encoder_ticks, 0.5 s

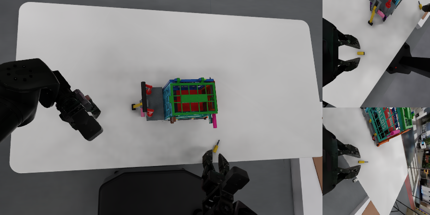R joints 29 -20 38 -126 -35 12 -72, 258 -151 29, 63 -32 -70, -46 -89 0, 32. L joints -88 54 -123 -78 -1 -31 -54, 383 294 34, -20 -17 -97, -62 79 -1, 38. Camera 300 194 843, 15 -18 -97, -3 -98 18
2377,1826,2484,614,1648,2184,1224,32,1043,2657,652,1159,2033,1696,1439,38

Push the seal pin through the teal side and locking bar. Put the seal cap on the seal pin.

2364,1832,2468,643,1639,2181,1242,32,1063,2639,649,1179,2029,1699,1452,39
